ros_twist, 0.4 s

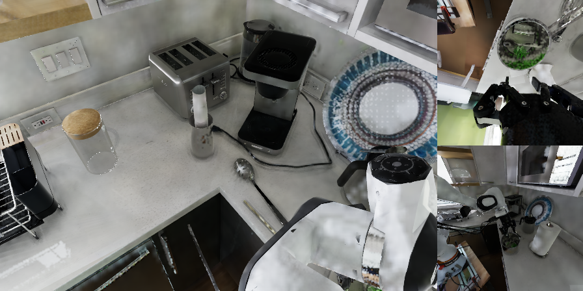R 382 -356 200, -2 -46 -89, 100 -6 1, 65. Camera 92 -54 802, 62 23 -75, 35 -94 0

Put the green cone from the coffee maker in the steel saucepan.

twist: {linear: {x: -0.012, y: 0.010, z: 0.044}, angular: {x: 0.00, y: 0.00, z: 0.00}}
gripper: {position: 0.065}
